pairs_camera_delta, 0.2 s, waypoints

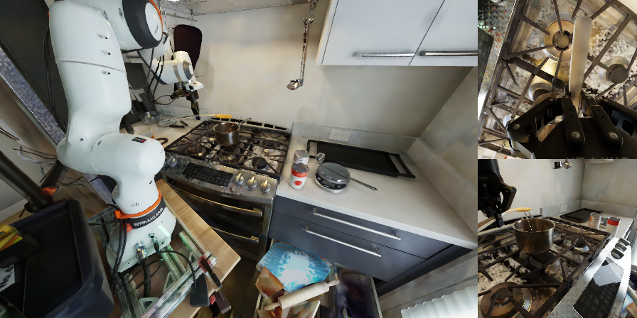R -263 -269 976, 11 82 57, -10 -56 82, 15. Camera 570, -2 -81 -59

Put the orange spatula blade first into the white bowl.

position x=-96 y=+14 z=-8 rotation rx=-0.8 ry=-25.4 rz=-12.6 grip=-15
